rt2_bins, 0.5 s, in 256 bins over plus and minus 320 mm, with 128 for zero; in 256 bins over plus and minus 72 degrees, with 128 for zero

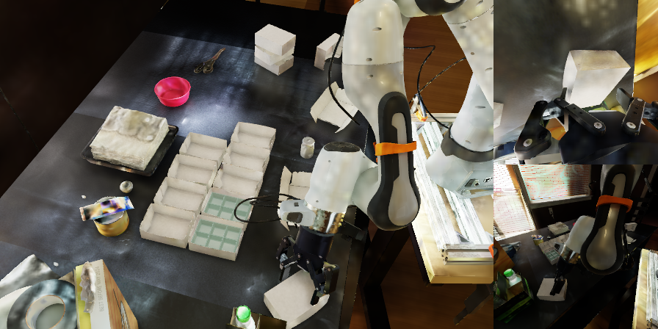R 461 342 42, 23 52 -83, -65 71 27, 88. Camera 580 717 916, -1 -65 -76, -100 1 0

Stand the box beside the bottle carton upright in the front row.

0 126 134 124 112 116 117 0
